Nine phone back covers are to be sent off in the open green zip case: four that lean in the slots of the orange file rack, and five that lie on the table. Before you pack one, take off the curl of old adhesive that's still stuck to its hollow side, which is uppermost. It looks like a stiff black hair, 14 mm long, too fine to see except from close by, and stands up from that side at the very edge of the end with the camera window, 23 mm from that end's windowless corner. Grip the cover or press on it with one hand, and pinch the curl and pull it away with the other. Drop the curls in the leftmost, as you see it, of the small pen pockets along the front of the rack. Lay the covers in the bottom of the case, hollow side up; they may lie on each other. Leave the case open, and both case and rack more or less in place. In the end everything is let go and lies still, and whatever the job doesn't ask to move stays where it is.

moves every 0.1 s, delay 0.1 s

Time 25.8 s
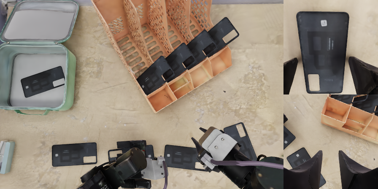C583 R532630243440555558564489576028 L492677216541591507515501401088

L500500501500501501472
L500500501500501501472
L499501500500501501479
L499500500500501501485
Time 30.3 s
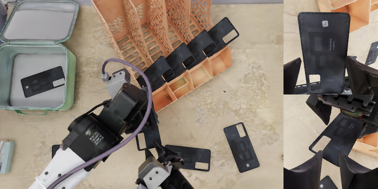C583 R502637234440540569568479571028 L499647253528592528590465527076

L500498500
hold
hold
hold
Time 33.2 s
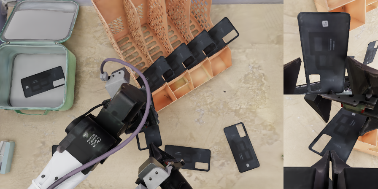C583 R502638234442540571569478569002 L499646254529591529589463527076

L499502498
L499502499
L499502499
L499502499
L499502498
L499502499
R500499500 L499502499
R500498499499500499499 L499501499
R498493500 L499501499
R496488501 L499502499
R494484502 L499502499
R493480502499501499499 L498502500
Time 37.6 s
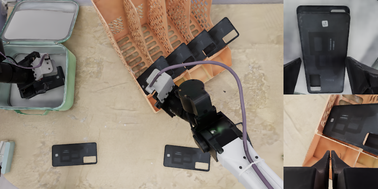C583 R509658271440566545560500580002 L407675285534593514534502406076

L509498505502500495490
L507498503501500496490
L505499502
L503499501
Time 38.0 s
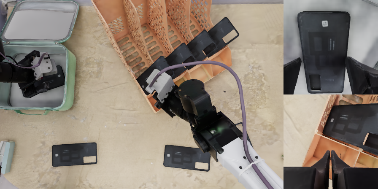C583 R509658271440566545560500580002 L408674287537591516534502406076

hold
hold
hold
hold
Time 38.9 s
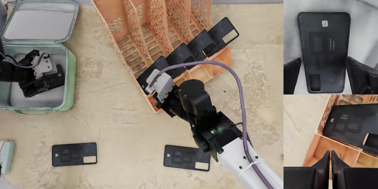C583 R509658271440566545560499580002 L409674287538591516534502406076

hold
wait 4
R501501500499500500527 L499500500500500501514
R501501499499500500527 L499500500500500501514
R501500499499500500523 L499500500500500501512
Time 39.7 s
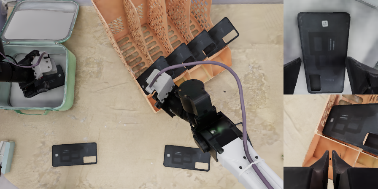C583 R509658271440566545560499580016 L409674287538591516535502406082

R500500500
hold
hold
hold
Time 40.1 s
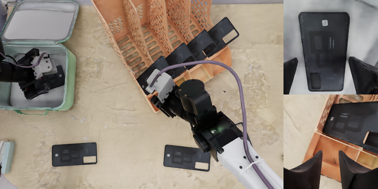C583 R510659270440566545560500580028 L409674287538591516535502406088

R500500499 L499499498
R501500497499500499500 L500498497
R502489493497500499500 L502485491497500499500
R503478489496500498500 L504472485494500499500
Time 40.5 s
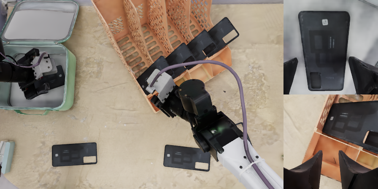C583 R510659270441567545560500580028 L409674287538591515535501406088

R500457490501498502500 L503448488496500499500
R495434493507495506500 L502428493
R502432483512492511500 L504427494504502500500
R510438472514488514500 L507435492508503500500
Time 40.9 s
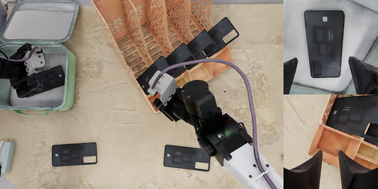C583 R512652267441568543559501581028 L408661287537592515535501406088

R521452459513486515500 L519460466506506498500
R527465452511485515500 L528473449507508496500
R524469452512484516500 L537483432507511495500
R522468452513482517500 L540485434511512494500
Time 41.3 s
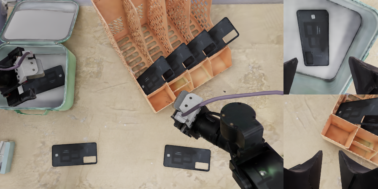C583 R521639255429555544552499585028 L412652275538591514533500406088

R520467452513482517500 L540490440514513494500
R520466452514482517500 L539497442515513493500
R518471455512483514500 L538506444514512493500
R517478457509484512500 L538513445514512493500
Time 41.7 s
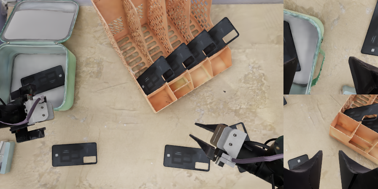C583 R532627242417535543544493590028 L425650249544589515523505403088

R511486466505487509500 L537521446513512493500
R508493472502489507500 L537527446512511493500
R502499479500491505500 L534529452511510493500
R499501485499494504500 L531530458511510493500
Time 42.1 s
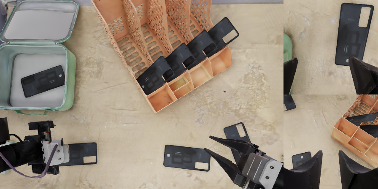C583 R537622236413527541539489591028 L434657231548586516515510402088

R497503489498495503500 L524529473510508494500
R496503492498496502500 L518530483508506495500
R497502494498496502500 L512526493505504496500
R497503494498497501500 L509522497503503496500
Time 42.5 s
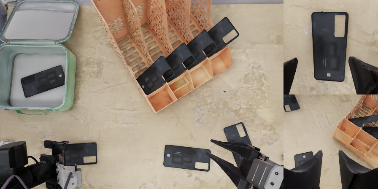C583 R537622234411525539537489592028 L440667219551584517509514401088

R497503495498497501500 L507512501503502496500
R498503495498498501500 L507507502503502496500
R498503496 L507504502503502496500
R499502497 L507504500502502496500
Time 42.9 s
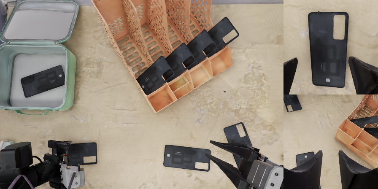C583 R537622233410525537535490593028 L440670219551584518508516402088

L507504498501502496500
L507504497501502496500
L506503497500502496500
L504501499
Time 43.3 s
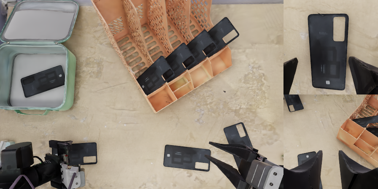C583 R536622233410525536535491593028 L441671219553583518508516402088

L502500501
hold
hold
hold
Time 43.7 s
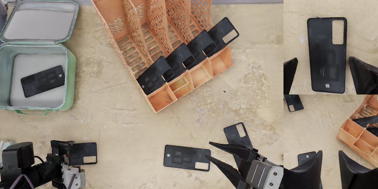C583 R536622233410525536535491593028 L442671219555582518507517402088

hold
hold
L498505499496499501500
L498510499493498500500
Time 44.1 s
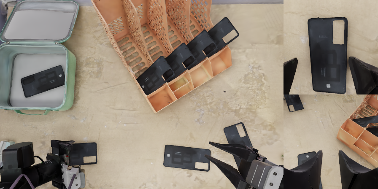C583 R536622233410525536535491593028 L442671219555581518506517402088

L498509500493498500500
L497508502494498500500
L497506504495498501500
L497502507498498501500
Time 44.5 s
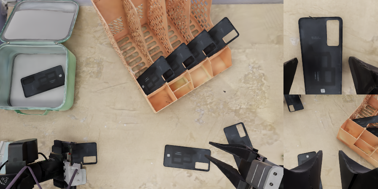C583 R536622233410525536535491593028 L442675217556582510507508401088

L496502508498498501500
L496501509498498501500
L496502509498498501500
L496504508497498501500
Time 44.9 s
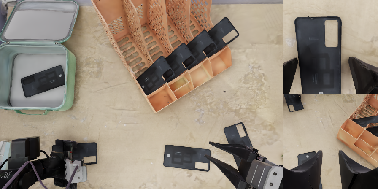C583 R536622233410525536535491593028 L442676217556582506507503400088

L496504507498498501500
L496503507
L496503507
L496503507
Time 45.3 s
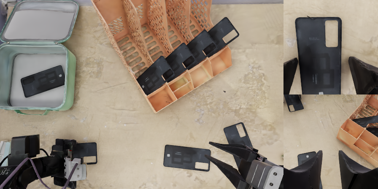C583 R536622233410525536535491593028 L442676217557582504507501400088

L496503507
L496503507
L496503508501498502500
L496503508501498502500
L496499507504498503500
L495496507507498503500
L495495507507498503500
L496496506506498503500
L496497505504498502500
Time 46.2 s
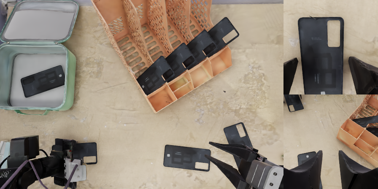C583 R536622233410525536535491593028 L442676218557582508507505400088

L496500502501498502500
L496503501498498502500
L496505501496498502500
L496507501495498502500
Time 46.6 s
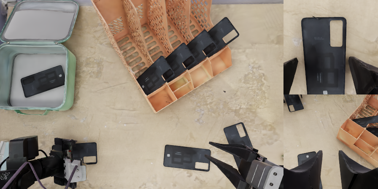C583 R536622233410525536535491593028 L442676218557582509507507400088

L496507502495498502500
L496505503497498502500
L496504503498499502500
L496504502
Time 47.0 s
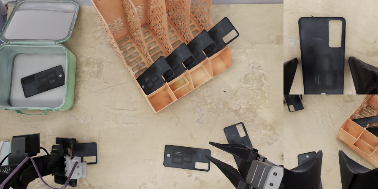C583 R536622233410525536535491593028 L442677218557582506508502400088

L496504501
L496503502
L496503502
L496504502
L496503502
L496503502500499502472
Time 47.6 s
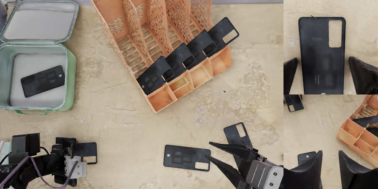C583 R536622233410525536535491593028 L442677218557582505508501400088

L496503502500499502472
L496503502500499502480
L495504502500499503485
L495504502500499503485
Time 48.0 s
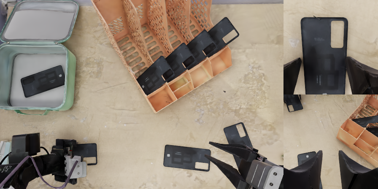C583 R536622233410525536535491593028 L442677218557582506508501400076

L495504502500499503485
L495504500
L495504499499499502490
L496495494496499502490
L497487489494499502490
L503472497496497501490
L509458507499495499490
L530454519502497496490
L551458522502498492490
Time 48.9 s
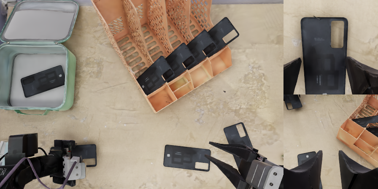C583 R536622233410525536535491593028 L444670219558582506509501400076

L569466518499500489490
L575469520499500487490
L578467526500499486490
L580466530500499485490
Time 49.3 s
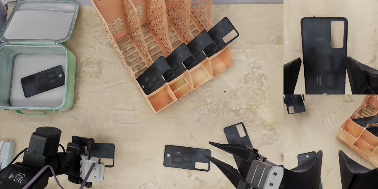C583 R536622233410525536535491593028 L463663221564577500500500400076

L581464531501499484490
L583463530502500484490
L581462528502500484490
L579462527502501484490
